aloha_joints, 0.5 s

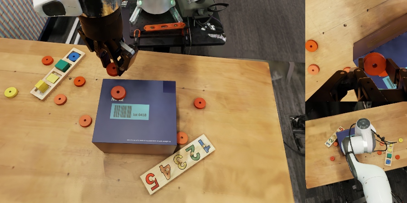R joints -5 4 -7 -115 1 121 21, 565 -117 179, 2 0 -100, 56 83 2, 36. Camera 847 -32 556, -45 1 -89, 2 100 1
[-0.081, 0.069, -0.126, -2.010, 0.009, 2.117, 0.373, 0.43]

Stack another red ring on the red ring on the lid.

[-0.071, 0.204, -0.118, -1.866, 0.014, 2.079, 0.415, 0.00]
